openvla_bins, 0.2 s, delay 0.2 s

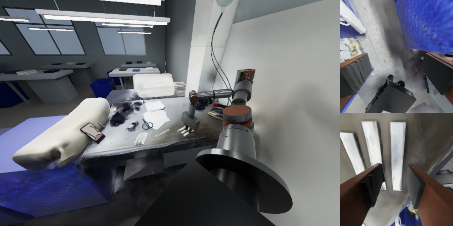R 152 141 783, -2 82 57, 59 47 -66, 31. L -680 521 317, -20 68 70, 12 -70 71, 72. Base. Head -46 34. Camera 593, 1 -82 -57

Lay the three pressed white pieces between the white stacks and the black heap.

129 134 131 129 129 129 105 128 128 128 128 128 128 255 128 128 128 128 128
